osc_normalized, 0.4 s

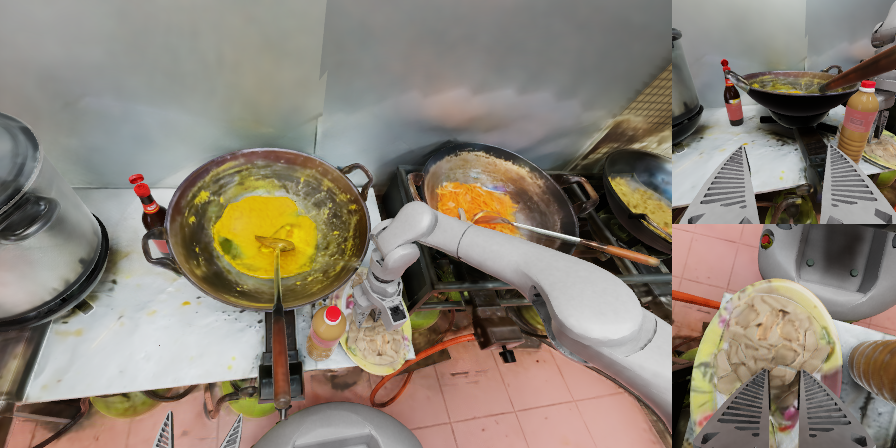R 491 -89 47, -10 -4 -99, -23 97 -2, 38. L 294 274 219, 92 -16 -35, -17 -99 1, 105. Camera 239 154 885, 55 -20 -81, -14 -98 14

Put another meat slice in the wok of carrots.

[0.003, 0.000, 0.001, -0.010, -0.004, -0.001, 0.44, 0.000, 0.000, 0.000, 0.000, 0.000, 0.000, -0.75]
